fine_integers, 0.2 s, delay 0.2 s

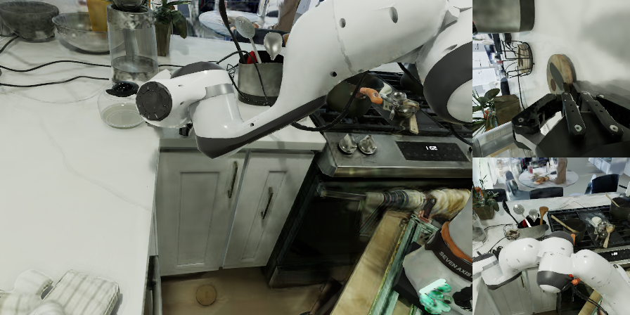R 727 152 25, 46 -71 -53, -30 44 -85, 12. Camera 215 635 445, 44 -64 -63, -74 -66 15
72746,15193,2497,-7246,24337,-13462,1154

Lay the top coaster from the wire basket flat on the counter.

72974,15239,2413,-7284,24254,-13514,0
